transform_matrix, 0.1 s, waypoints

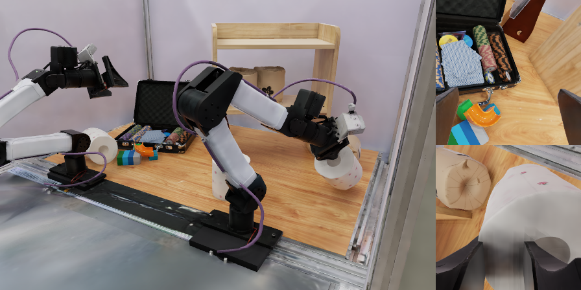R 301 -454 154, 74 -53 -42, -67 -47 -57, 32. L 190 271 280, 99 -10 -14, -3 -89 46, 91. Camera -668 -616 553, 80 45 -38, 49 -87 0
right matrix: -0.103 -0.670 0.735 0.301 -0.702 -0.475 -0.531 -0.454 0.704 -0.571 -0.421 0.154; gripper: 0.032
left matrix: 0.169 -0.031 0.985 0.190 0.445 -0.889 -0.104 0.271 0.879 0.456 -0.137 0.280; gripper: 0.091

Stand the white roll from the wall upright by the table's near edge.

right matrix: 0.325 -0.744 0.584 0.253 -0.691 -0.608 -0.390 -0.390 0.646 -0.277 -0.712 0.134; gripper: 0.000
left matrix: 0.168 -0.031 0.985 0.190 0.445 -0.890 -0.104 0.271 0.880 0.455 -0.136 0.281
